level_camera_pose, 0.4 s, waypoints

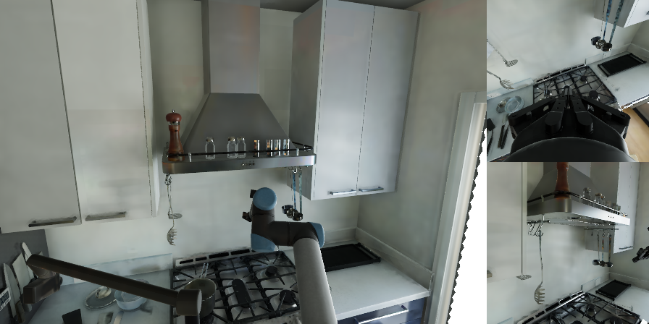R 53 461 986, -6 64 76, 99 15 -5, 1. Camera 1019, 0 20 98, 100 0 0
R513615496494564576599515495001

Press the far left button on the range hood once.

R506572513476507597597503524000
